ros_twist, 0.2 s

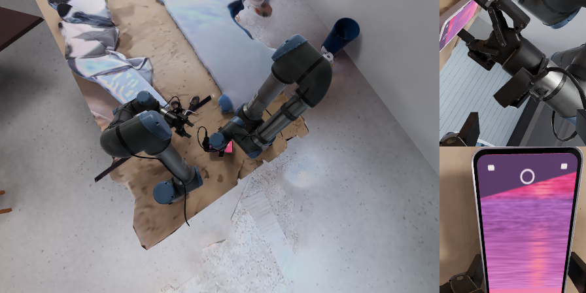R 81 -89 29, -1 -12 -99, 86 -50 5, 79. L 225 32 167, -89 -46 6, 31 -49 82, 87. Camera -56 13 1163, 13 -8 -99, -50 -87 0

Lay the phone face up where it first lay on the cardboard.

right_twist: {linear: {x: 0.000, y: -0.001, z: -0.017}, angular: {x: -0.01, y: 0.15, z: -0.04}}
right_gripper: {position: 0.038}
left_twist: {linear: {x: 0.000, y: 0.000, z: 0.000}, angular: {x: 0.00, y: 0.00, z: 0.00}}
left_gripper: {position: 0.088}
